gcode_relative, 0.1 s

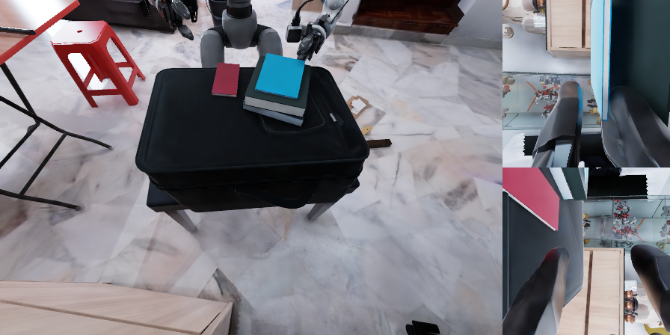R 223 -164 813, 84 52 -17, 14 9 99, 46. L 336 135 774, 79 -60 -13, -17 0 -99, 19. Camera 855 -59 1089, -51 7 -86, 11 99 1

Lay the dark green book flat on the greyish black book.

T1 G91 G1 X0.0 Y0.0 Z0.0 A0.0 B0.0 C0.0 S46.4
